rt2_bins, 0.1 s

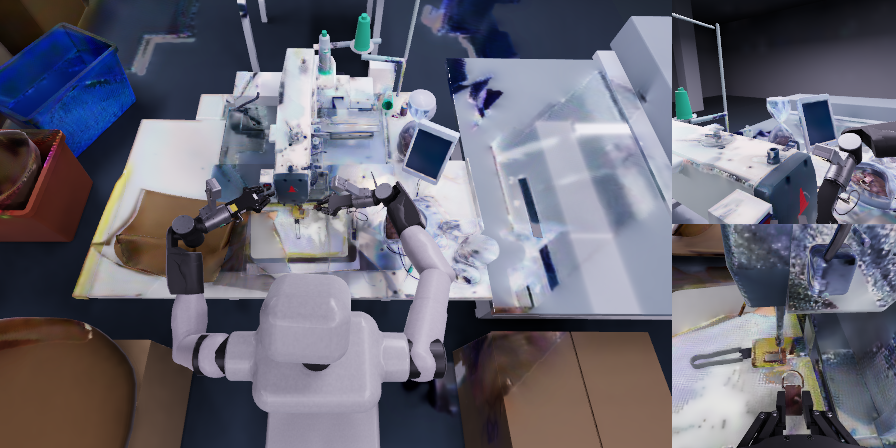R 557 23 39, 8 87 -48, 100 -9 0, 15. L 496 173 231, 58 -81 -9, -81 -58 0, 19. Camera -109 -28 1208, 45 -1 -89, 1 -100 1

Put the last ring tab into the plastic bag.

0 127 128 128 128 128 128 243 128 128 128 128 128 128 183
